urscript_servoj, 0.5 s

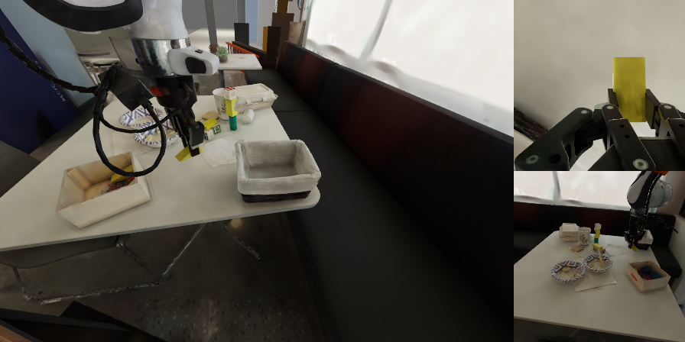R joints -15 24 -11 -129 8 152 -3, 472 -244 79, -3 1 -100, 50 86 -1, 29. Camera 191 -487 329, 70 18 -69, 27 -96 3
servoj([-0.2693, 0.4243, -0.1942, -2.2530, 0.1360, 2.6491, -0.0458])
rq_move(170)

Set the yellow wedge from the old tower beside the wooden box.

servoj([-0.3550, 0.3838, -0.1557, -2.4477, 0.1837, 2.8318, -0.1994])
rq_move(254)
